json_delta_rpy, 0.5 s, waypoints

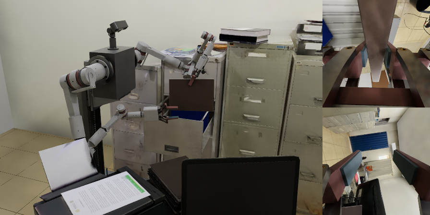R 431 -65 385, 96 28 9, -5 -14 99, 56. L 428 264 477, -39 -18 -90, 2 -98 19, 23. Camera 902 -1615 1007, -32 88 -34, 94 34 0

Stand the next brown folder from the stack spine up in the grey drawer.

{"left": {"position": {"x": -109.4, "y": 61.2, "z": -63.8}, "rotation": {"roll": 33.4, "pitch": 4.9, "yaw": -6.8}, "grip": 0.00}}
